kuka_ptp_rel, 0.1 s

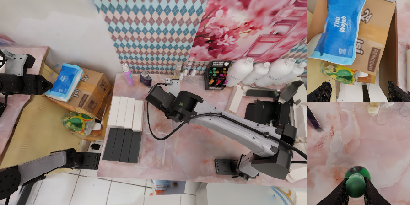R joints 61 112 101 -59 33 56, 296 -58 165, 61 -3 -79, -3 -100 1, 18. L joints 12 77 99 -85 6 11, 274 441 301, 46 0 -89, -1 -100 0, 59. Camera 50 -2 712, 37 3 -93, 4 -100 -2

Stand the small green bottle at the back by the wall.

R: PTP_REL {A1 -1.59, A2 1.82, A3 2.18, A4 0.76, A5 -0.86, A6 -2.56}
R: GRIP(0.0)
L: GRIP(60.4)
